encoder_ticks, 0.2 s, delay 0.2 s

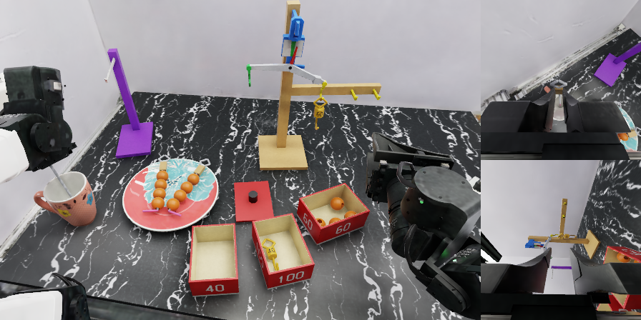R joints 41 71 18 52 48 86, 327 -154 198, 99 -12 -1, -3 -9 -100, 42. L joints 13 59 43 -19 -38 -23, 264 461 172, 48 74 -47, 84 -54 -1, 15. Camera -106 12 552, 72 13 -68, 16 -99 -2
2516,2858,2249,2637,2592,3028,42,2200,2720,2535,1830,1618,1787,15

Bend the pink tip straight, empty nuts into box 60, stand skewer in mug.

2516,2858,2249,2637,2592,3028,42,2200,2719,2535,1830,1618,1787,42
